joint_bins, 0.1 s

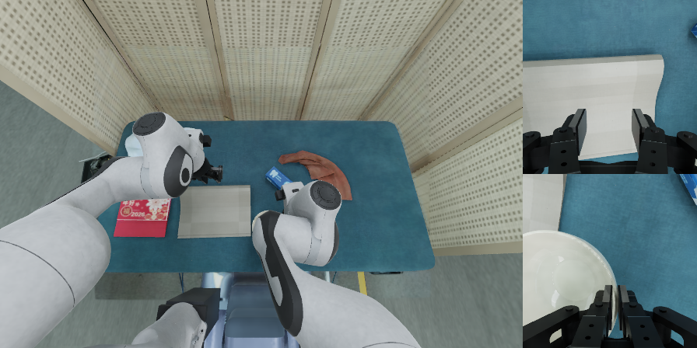R joints -21 -18 44 -160 36 142 -69, 343 -108 144, -4 16 -99, 26 -95 -16, 5. L joints 0 -4 -9 -138 -14 135 -45, 478 149 212, 0 -16 -99, 1 -99 16, 38. Camera 234 -24 877, 37 0 -93, 1 -100 1

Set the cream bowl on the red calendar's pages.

124 135 133 135 121 131 141 1 128 128 128 128 128 128 128 116
